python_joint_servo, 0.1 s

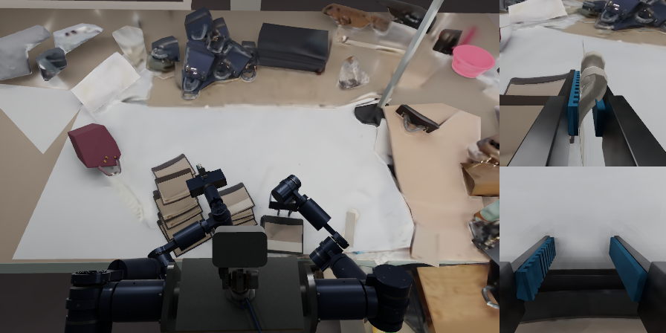R joints 142 -103 46 51 28 -98 -131, 460 -204 14, 1 2 -100, -10 -99 -2, 46. L joints -109 -114 144 -61 68 81 -86, 619 193 177, 87 36 -33, 39 -92 1, 8. Camera -144 -6 1350, 55 -2 -84, -1 -100 2
right.servo_j([2.485, -1.803, 0.795, 0.896, 0.489, -1.702, -2.285])
right.gripper.move(0.046)
left.servo_j([-1.908, -1.991, 2.519, -1.067, 1.178, 1.419, -1.498])
left.gripper.move(0.008)

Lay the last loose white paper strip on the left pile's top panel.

right.servo_j([2.486, -1.795, 0.809, 0.955, 0.493, -1.746, -2.272])
right.gripper.move(0.076)
left.servo_j([-1.836, -1.905, 2.522, -1.174, 1.187, 1.384, -1.535])
left.gripper.move(0.000)
